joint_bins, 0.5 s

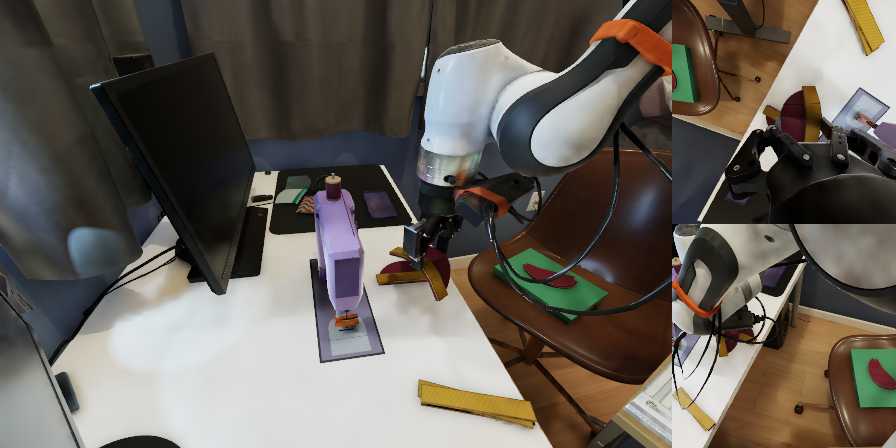R joints 27 16 13 -134 -9 150 39, 392 336 95, 0 -1 -100, -15 99 -1, 69. Camera 98 691 460, 74 -39 -55, -48 -88 -2

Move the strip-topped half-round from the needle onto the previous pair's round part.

108 137 134 146 124 118 46 170
